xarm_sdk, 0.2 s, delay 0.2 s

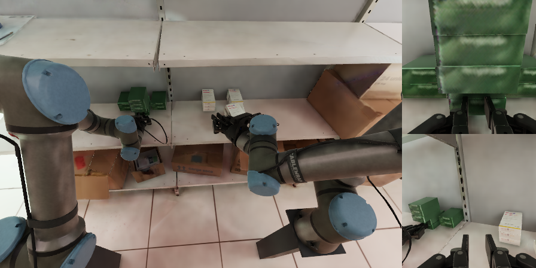R 437 -133 190, 87 45 -18, 44 -89 -10, 25. L 635 253 26, 99 1 -16, 1 -100 -1, 25. Camera -111 -4 748, 63 -8 -77, -7 -100 4
right.set_servo_cartesian([436.5, -133.2, 190.3, -151.4, -78.5, -1.6])
right.set_gripper_position(240)
left.set_servo_cartesian([634.7, 253.5, 25.5, -178.1, -80.6, -1.6])
left.set_gripper_position(242)

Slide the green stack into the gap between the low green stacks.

right.set_servo_cartesian([435.8, -145.3, 192.9, -154.1, -77.9, 0.5])
right.set_gripper_position(247)
left.set_servo_cartesian([647.6, 253.2, 25.2, -177.8, -80.6, -1.8])
left.set_gripper_position(248)
